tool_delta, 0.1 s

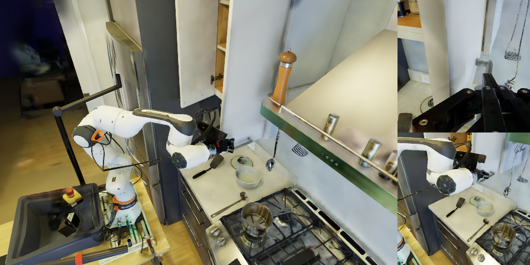R 159 693 878, 69 25 68, 70 0 -71, 0. Camera 1290, 0 59 81, 100 0 0

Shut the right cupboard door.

R500498500500499500499
